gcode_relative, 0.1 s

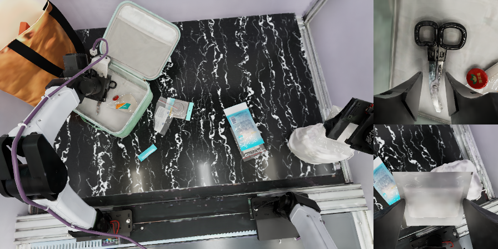R 215 -403 272, 61 -26 -75, -40 -92 0, 85. L 472 313 28, 45 -1 -89, -35 -92 -16, 34. Camera 146 3 768, 22 -2 -97, -9 -100 0

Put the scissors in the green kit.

T1 G91 G1 X0.0 Y0.0 Z0.0 A0.0 B0.0 C0.0 S78.9
T2 G91 G1 X-1.1 Y0.1 Z14.6 A0.0 B0.2 C0.0 S33.9
